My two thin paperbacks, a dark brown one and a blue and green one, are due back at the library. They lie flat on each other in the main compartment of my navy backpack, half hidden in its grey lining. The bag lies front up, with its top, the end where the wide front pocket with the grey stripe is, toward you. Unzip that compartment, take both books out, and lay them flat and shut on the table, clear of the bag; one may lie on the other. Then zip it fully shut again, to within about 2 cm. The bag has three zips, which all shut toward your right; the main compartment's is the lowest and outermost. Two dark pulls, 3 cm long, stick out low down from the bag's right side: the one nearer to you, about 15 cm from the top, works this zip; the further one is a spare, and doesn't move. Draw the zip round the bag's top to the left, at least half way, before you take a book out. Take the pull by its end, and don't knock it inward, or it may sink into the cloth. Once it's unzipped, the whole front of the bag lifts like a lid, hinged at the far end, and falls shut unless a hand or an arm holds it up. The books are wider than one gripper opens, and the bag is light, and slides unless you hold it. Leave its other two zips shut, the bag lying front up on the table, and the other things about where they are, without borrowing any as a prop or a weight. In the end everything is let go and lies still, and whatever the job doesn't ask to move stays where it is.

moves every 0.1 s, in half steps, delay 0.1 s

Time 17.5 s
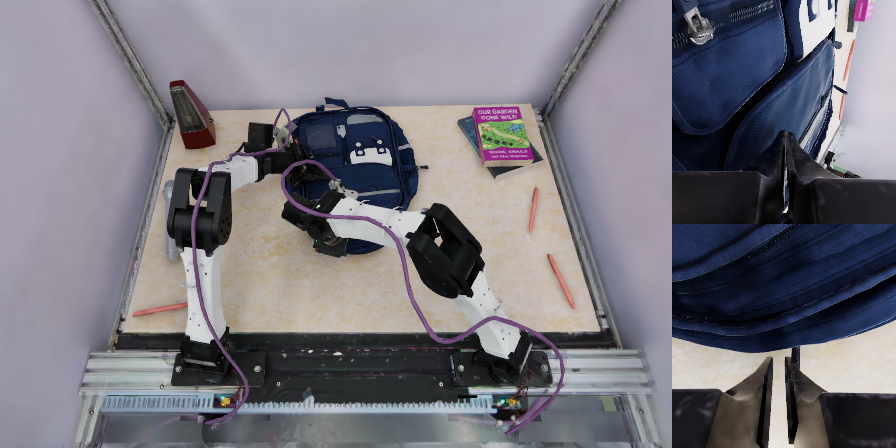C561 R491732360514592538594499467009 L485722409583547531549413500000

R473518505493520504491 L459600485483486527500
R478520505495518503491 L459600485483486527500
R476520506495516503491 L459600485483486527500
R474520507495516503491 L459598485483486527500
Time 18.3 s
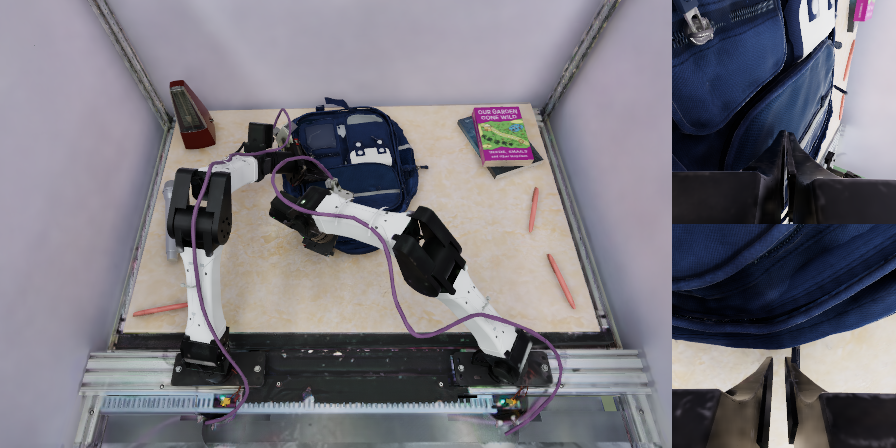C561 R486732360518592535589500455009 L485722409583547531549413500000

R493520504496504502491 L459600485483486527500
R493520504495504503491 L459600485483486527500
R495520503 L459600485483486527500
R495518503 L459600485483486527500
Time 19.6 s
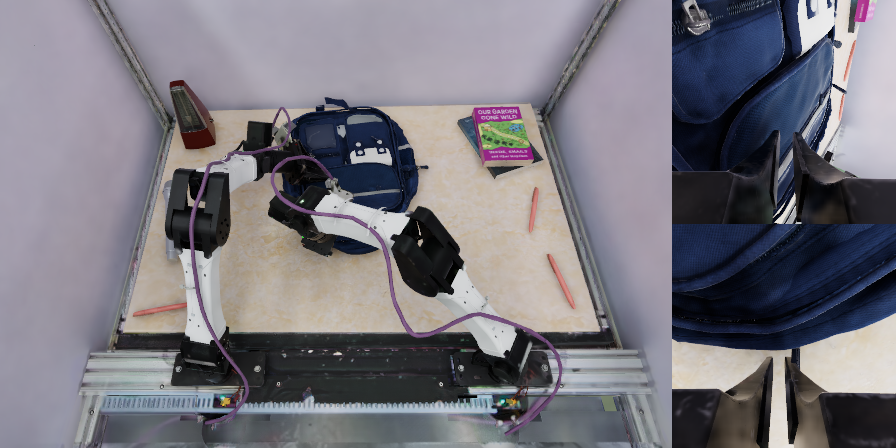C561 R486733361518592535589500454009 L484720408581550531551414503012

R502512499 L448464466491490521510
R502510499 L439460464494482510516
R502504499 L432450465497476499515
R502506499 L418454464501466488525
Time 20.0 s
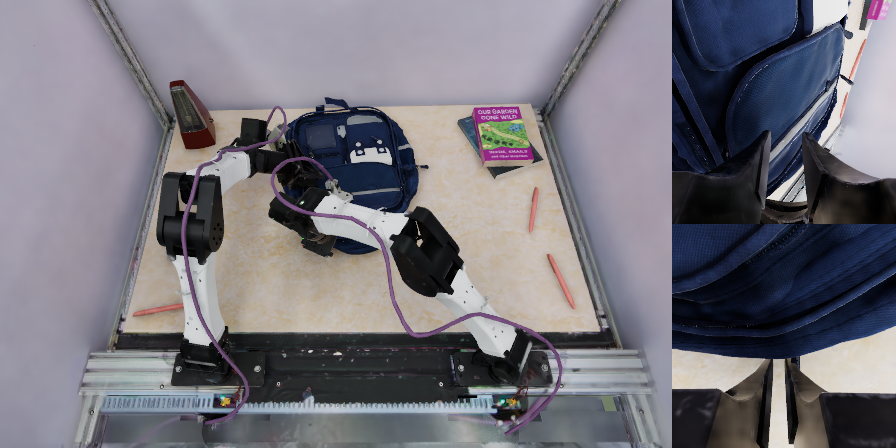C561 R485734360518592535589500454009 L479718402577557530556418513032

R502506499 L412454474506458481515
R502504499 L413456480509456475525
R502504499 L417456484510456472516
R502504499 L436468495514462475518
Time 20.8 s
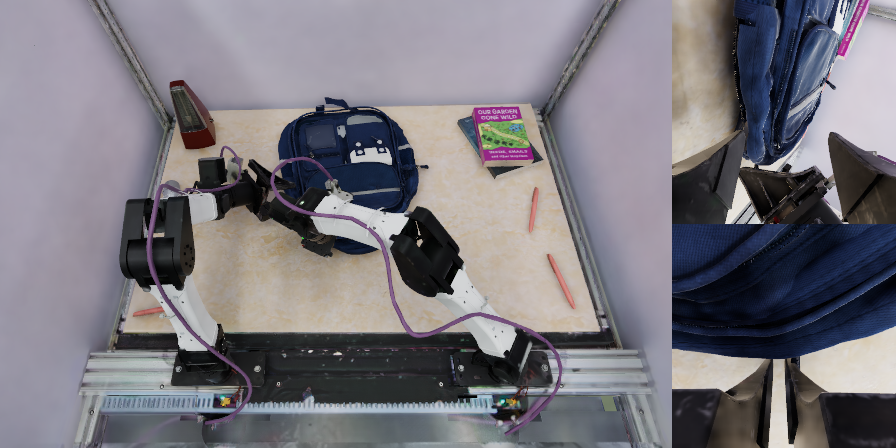C561 R485734360518592535589500454009 L460718391572548551534412534072

R502504499 L497522515514496497500
R503504501 L497524508509496500500
R502504499 L503518505509496500500
R503504501 L507510505509498500500
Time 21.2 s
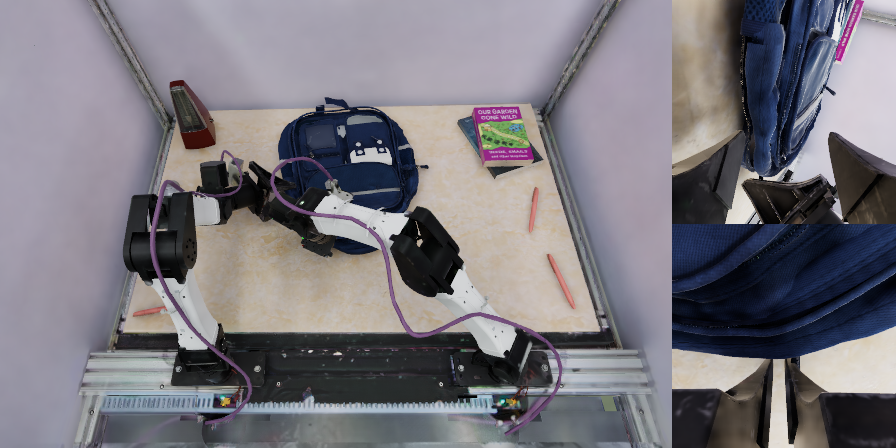C561 R485734360518592535589500454009 L460722393572545553532411532072

R502504499 L510508506507498501500
R502504499 L510512506505496502500
R503504501 L512512505505496502500
R503504501 L506510508506496503500
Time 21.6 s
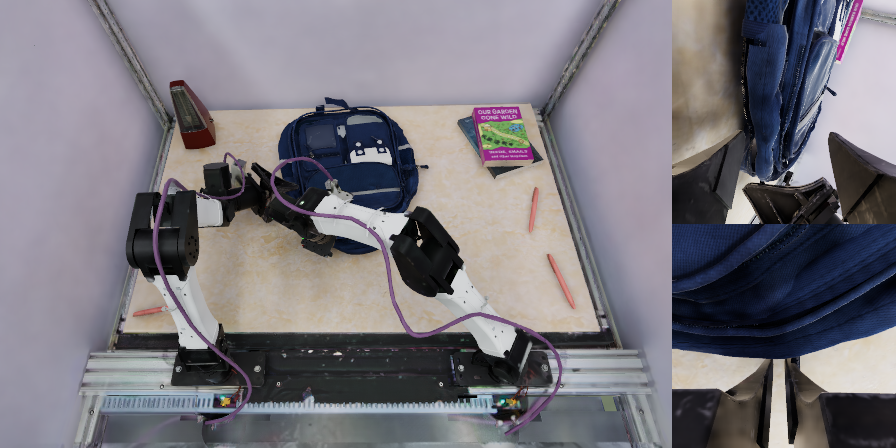C561 R485734360518592535589500454009 L462723393573543553531410531072

R503504501 L499510507506494503500
R502504499 L495508507505494504500
R502504499 L493506508505492504500
R503504501 L492506506505494504500
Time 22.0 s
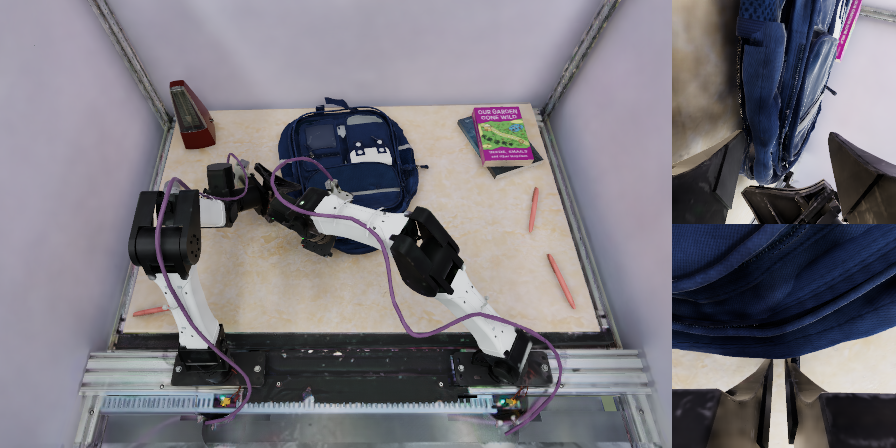C561 R485734360518592535589501454009 L464723393573543553531410530072

R503504501 L492506506505494504500
R503504501 L493506504505494504500
R503504501 L495504503504496503500
R503504501 L496502502
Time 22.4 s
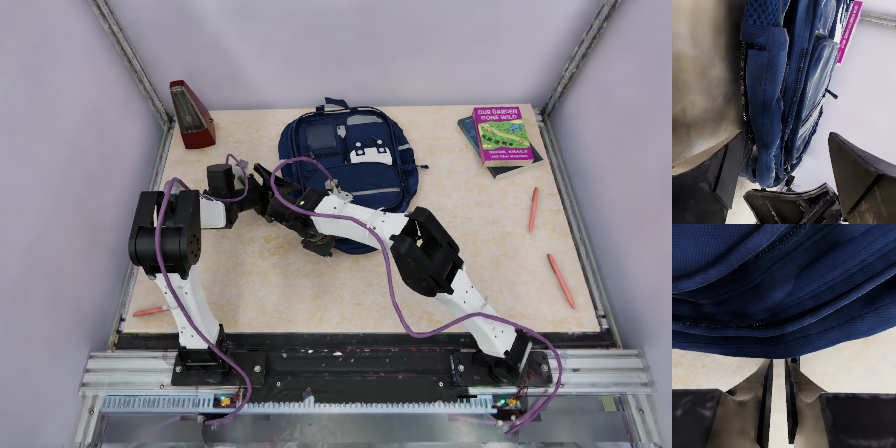C561 R485734360518592535589501454009 L463724394572543555532410530072

R503504501 L499496503
R503504501
R503504501
R503504501
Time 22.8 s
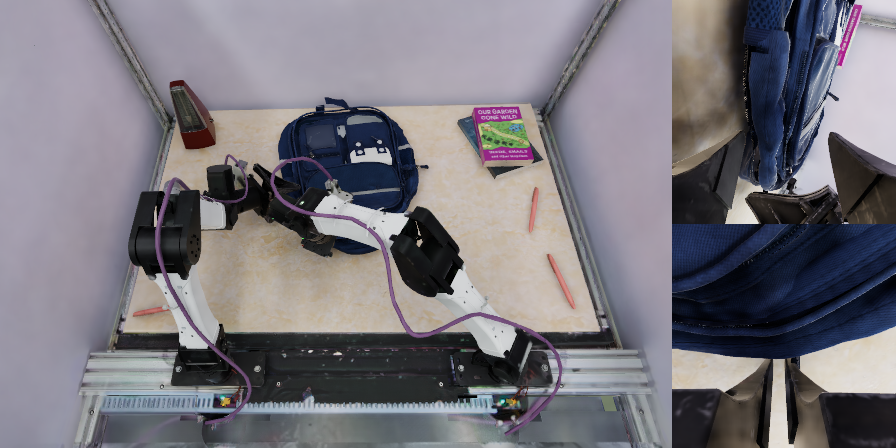C561 R485734360518592535589501454009 L463724394571543556532410529072

R504504500
R503504501 L507498501
R504504500 L512498501
R504504500 L515498503
R504504500 L518500504
R504504500 L518500504
R504504500 L517500507
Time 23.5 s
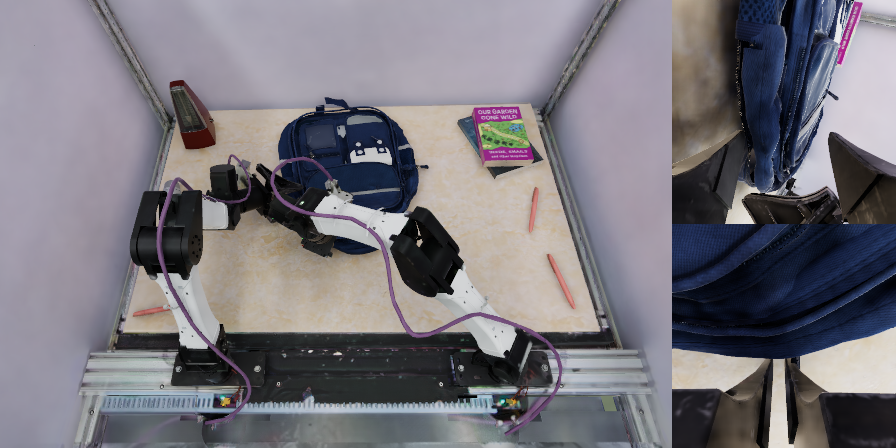C561 R485734361518592535589501454009 L465724394571543556532410529072

R504504500 L517500507
R504504500 L500500500
R504504498 L500500500500500500500
R504504498
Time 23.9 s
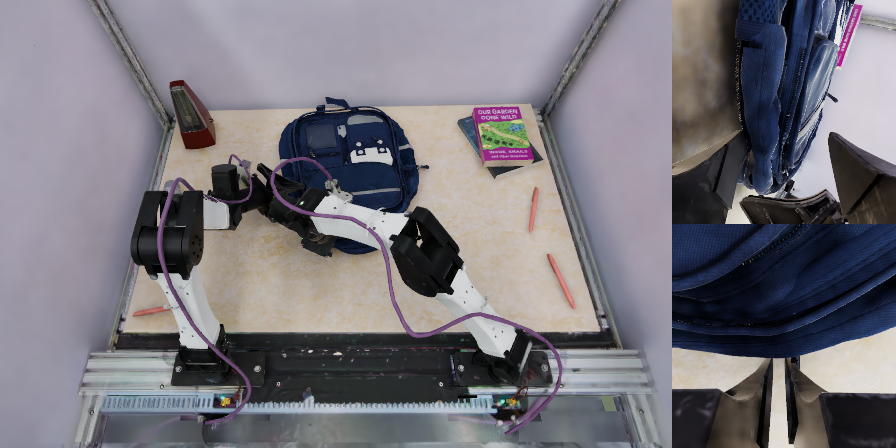C561 R485734361517592535589501454009 L465724394571543556532410530072

R504504498
R504504498 L503504501
R504504498 L503510501501502502500
R504504498 L504514503
R504504498 L505518502
R504504498 L505520502
R504504498 L505518502
R504504498 L506514503
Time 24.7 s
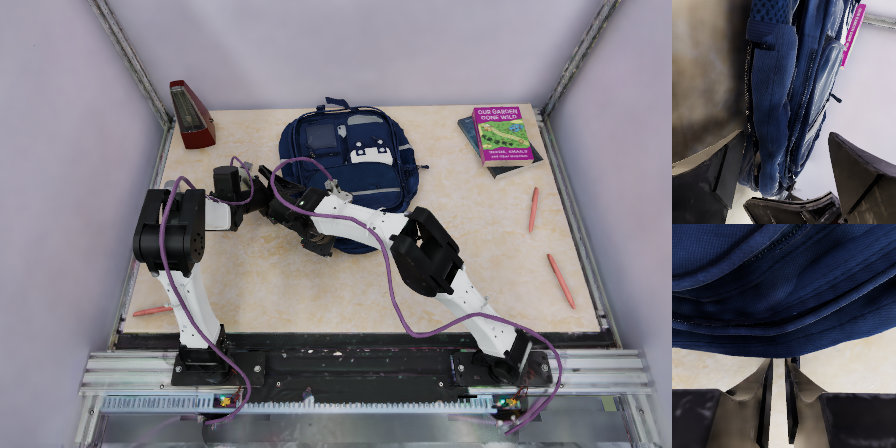C561 R485734361517592535589501454010 L466726394571544556532410530072

R504504498 L506518503
R504504498 L510518502
R504504498 L512518501
R504504498 L515516499
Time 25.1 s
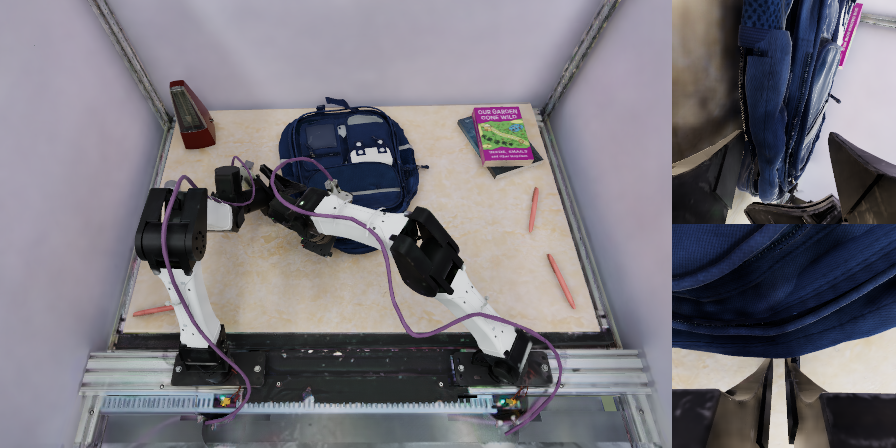C561 R485734361517592535589501454010 L467726395571542556532409527072

R504504498 L516514501
R504504498 L513512500
R504504498 L513510502
R504504498 L513506504
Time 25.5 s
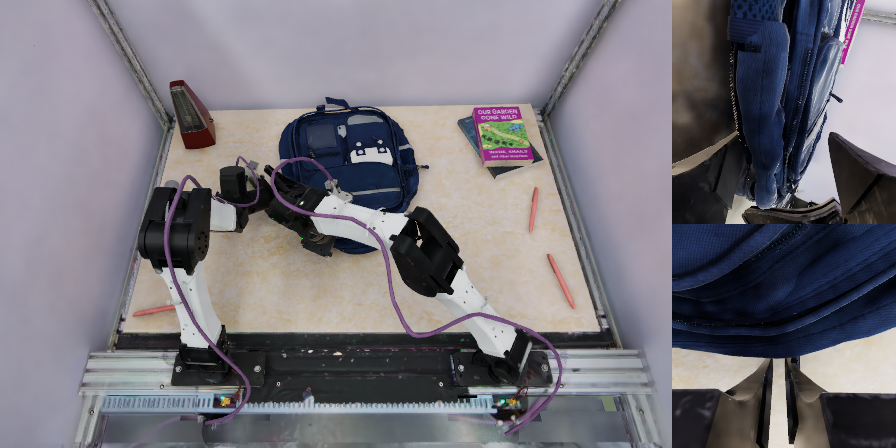C561 R485734361517592535589501454010 L469727395571542556532409527072

R504504498 L513502504
R504504498 L510502506
R504504498 L505500506
R504504498 L501500506
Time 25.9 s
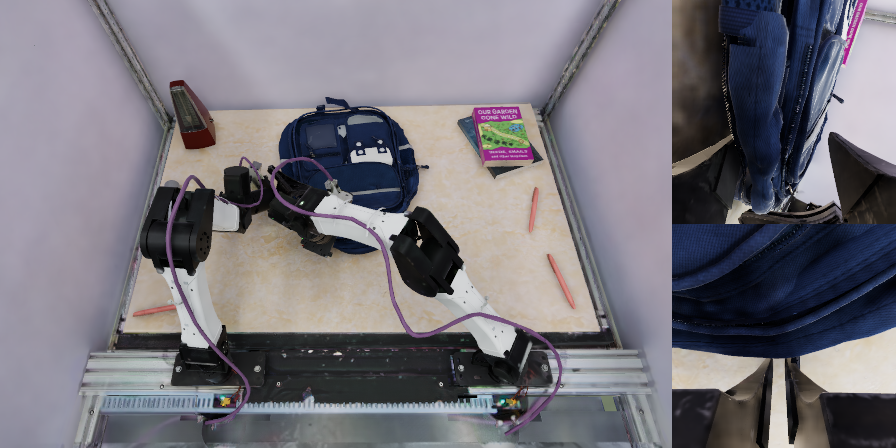C561 R485734361517592535589501454010 L471727395571543555533410528072

R505504497 L499500507
R504504498 L501500506
R504504498 L501500506
R504504498 L501500506
R505504497 L500500504
R504504498
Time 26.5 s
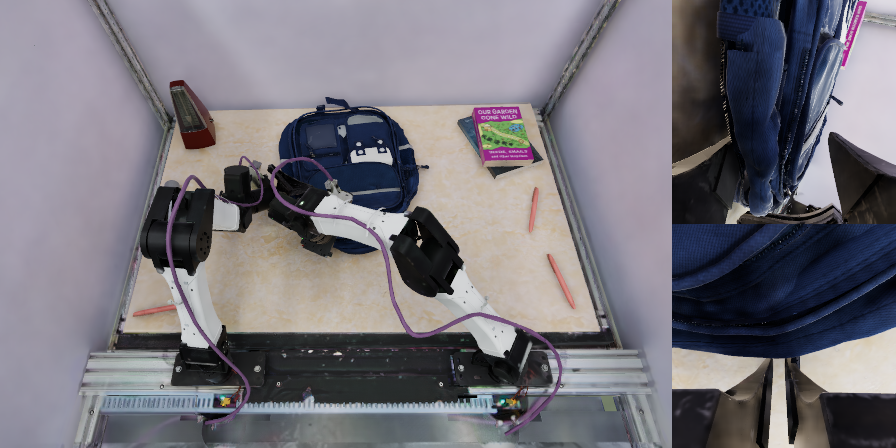C561 R485734361517592535589501454010 L471727395571543556533410528072

R504504498
R505504497
R504504498
R504504498
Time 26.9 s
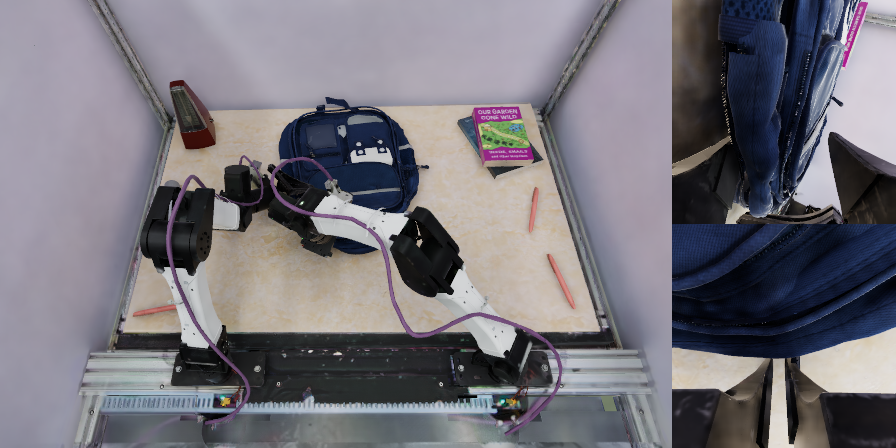C561 R485734361517592535589501454010 L471727395571544556533410529072

R505504497
R504504498
R504504498499500498514
R502502499
R502502499500500500517
R504494498499500498506
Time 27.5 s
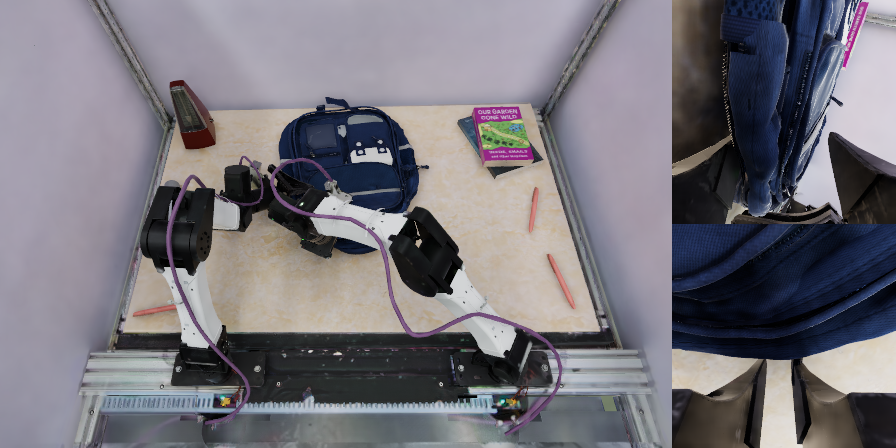C561 R485735361517592535589501454021 L471727395571544556533410529072

R504472495499500498509
R504456491499498498506
R502434483
R500414478499496498500
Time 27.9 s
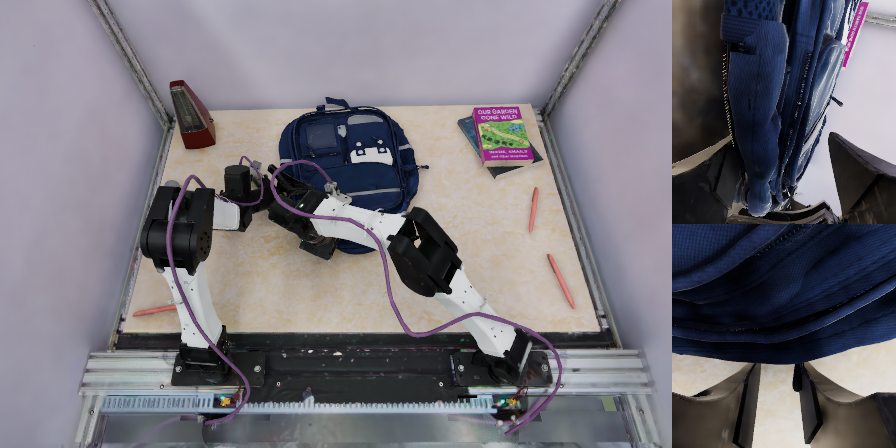C561 R484736360517592535589501454031 L471727395571544556533410529072

R498396474497494499500
R500388470497494499500
R509406477
R516426483
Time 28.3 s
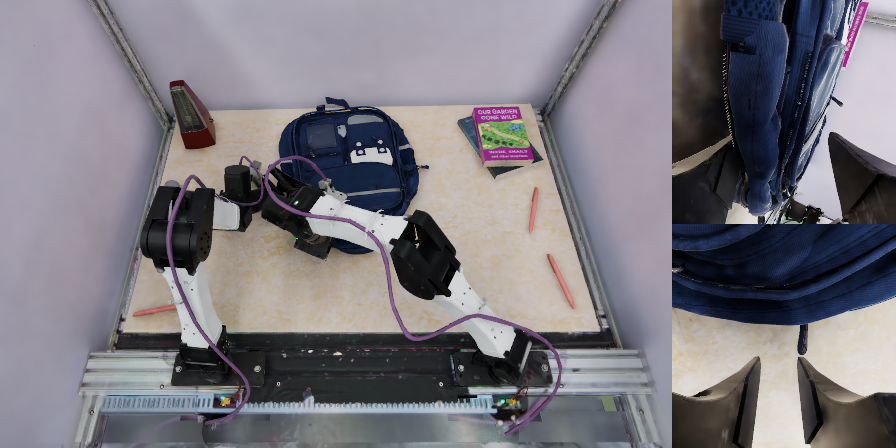C561 R482729358515593534590501456031 L471727395571544556533410529072

R519442488
R517444493
R512442496
R510442497
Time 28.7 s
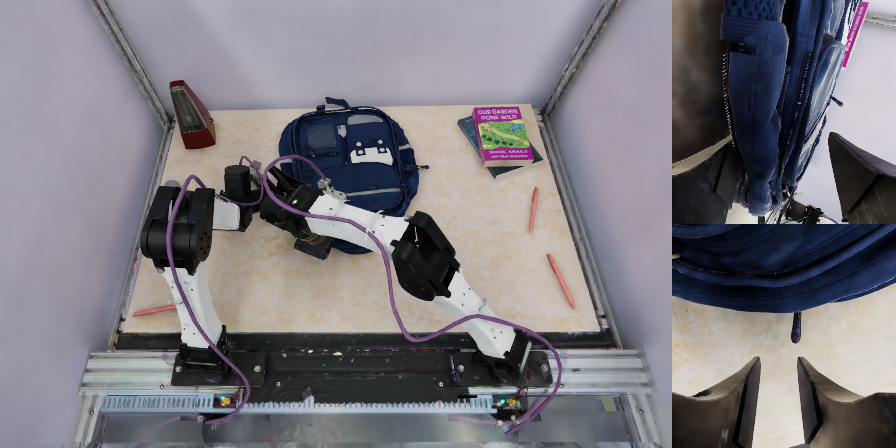C561 R483728356517593533590499457031 L471727395571544556533410529072

R508444498
R504452500
R504470500
R503492501
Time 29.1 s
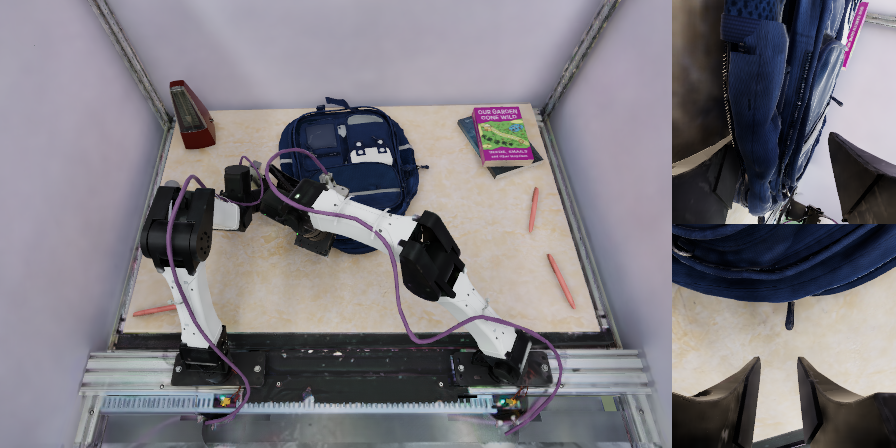C561 R483720356515593534590501457031 L471727395571544556533410529072

R503510501
R501514502
R499514503
R499514503
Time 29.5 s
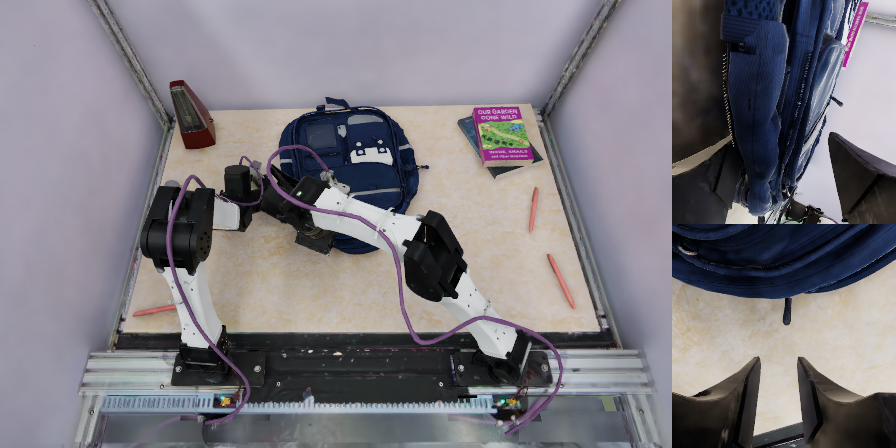C561 R484719356515593534590501457031 L471727395571544556533410529072

R499514503
R501514502
R501514502
R501514502
R501512502
R501508502
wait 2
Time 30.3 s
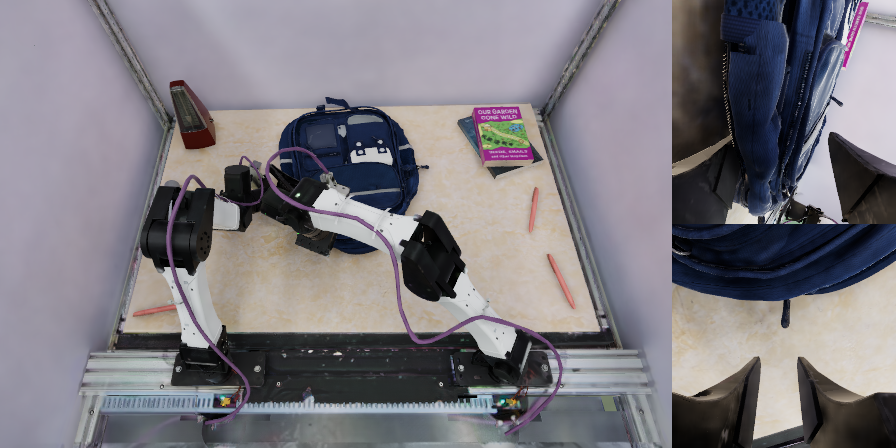C561 R484721356517593533590499457031 L471727395571544556533410529072

hold
R523488488514498509500
R548478475526496516500
R545474474526496516500
R528436485539496532500
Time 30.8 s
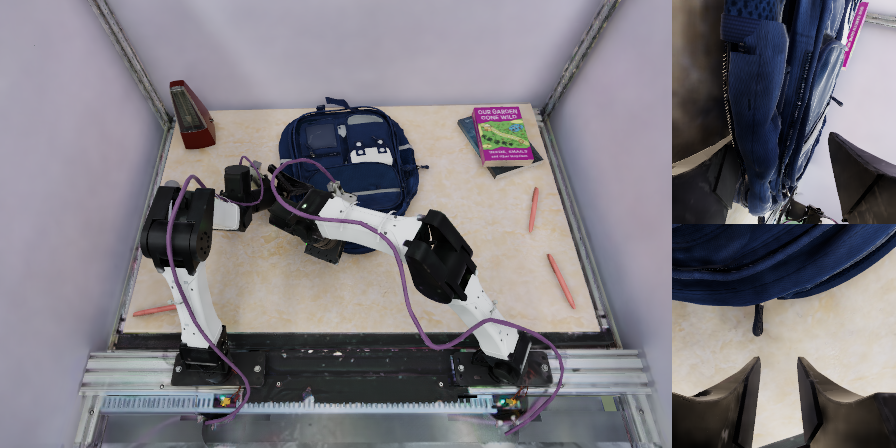C561 R492725351520592535591496458031 L471727395571544556533410529072

R515426499546496541500
R525456496535498529500
R532456492538496530500
R525452496543496534500
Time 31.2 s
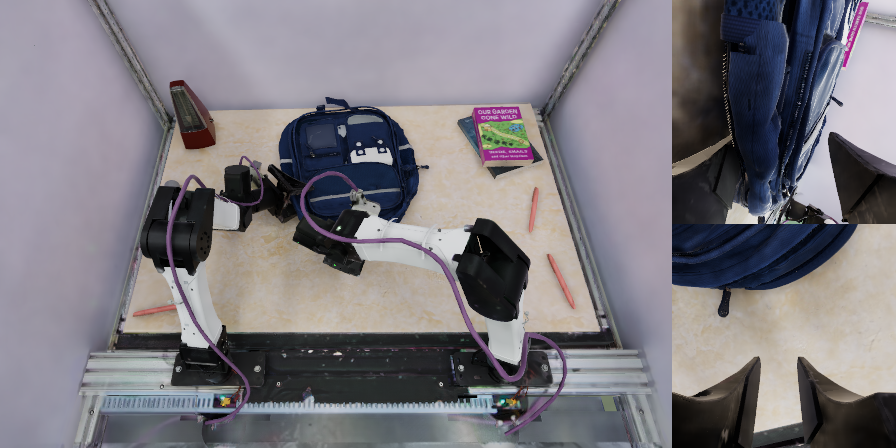C561 R499718347509587549592513462031 L471727395571544556533410529072

R542464489539502536500
R535454498534508543500
R514456518524518551500
R507470526514524553500
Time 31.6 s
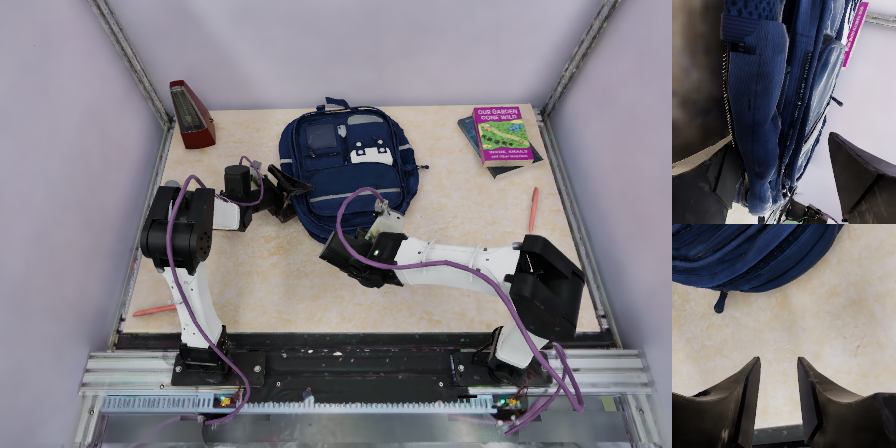C561 R506714343498579562589530465031 L471727395571544556533410529072

R504480529505528554500 L500496500501500497500
R507484530502530555500 L500492500
R506484524498530557500 L503478501498498492500
R501484520497528560500 L504464503496496488500
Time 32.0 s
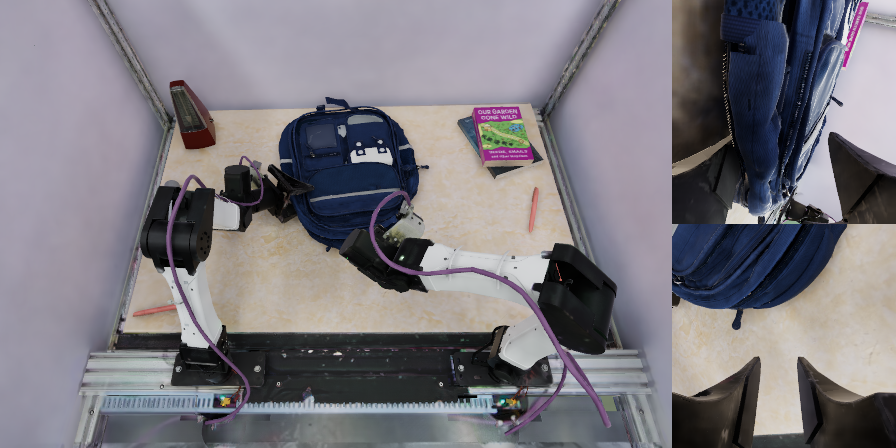C561 R510713346491574566576548456031 L471727395571544556533410529072

R494486523497526560500 L504448503494494485500
R487490527497526558500 L502434504494494480500
R476496537492528558500 L498414505495492473492
R467500544488528556500 L497398508494492467492
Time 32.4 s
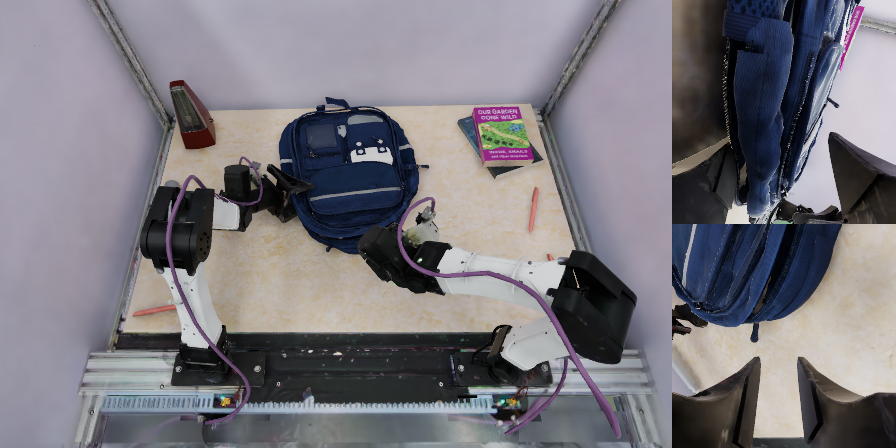C561 R512714350485572567557562446031 L471725396571543556528410534072

R460506553486528555500 L493384513490490460485
R454520555484528551500 L488374520489488456490
R460512539487518540500 L487366527488488455482
R466492525494510532500 L485358537486488456488
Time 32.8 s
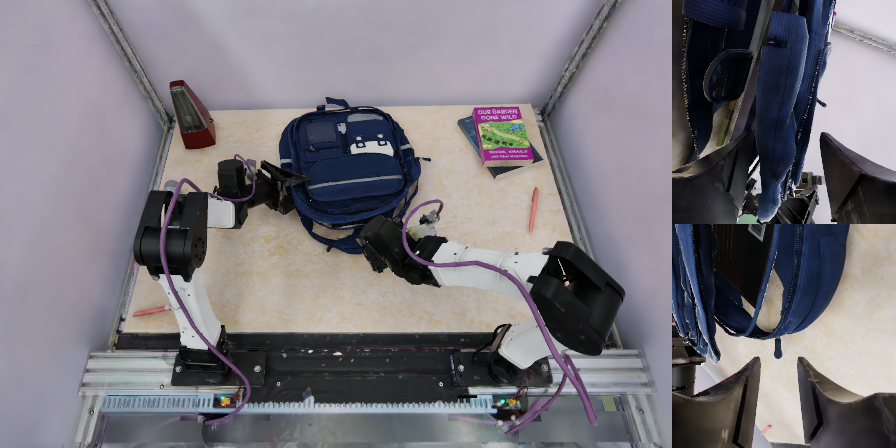C561 R510718356483574565535567434031 L471716397573538557513410542056

R469474514500504527500 L489378531492490463492
R474470511502500521500 L485382537486490469482
R478474509502498517500 L484392538478488471484
R481476507503498514500 L485406532480490474487
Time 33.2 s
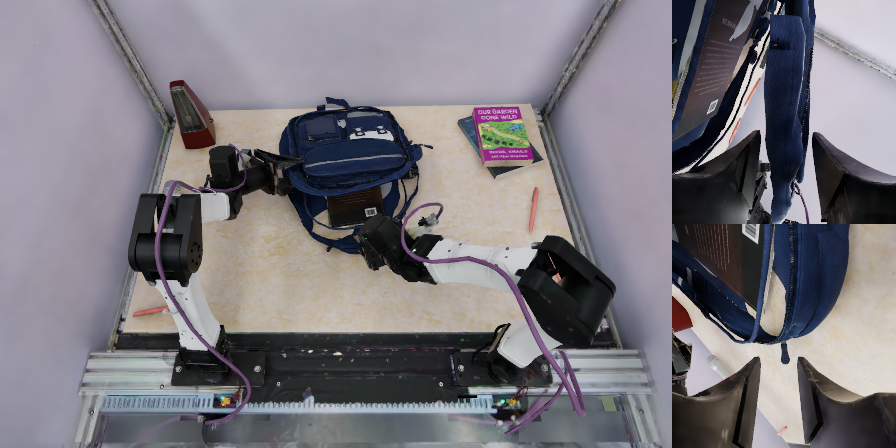C561 R508719358480574565528567431031 L470703402576529559497412547043

R484478508502498512500 L483414536476490476474
R488480506503498510500 L483426532473490478475
R494484505503500505500 L481424537473490478476
R497490504 L483438527479492482476
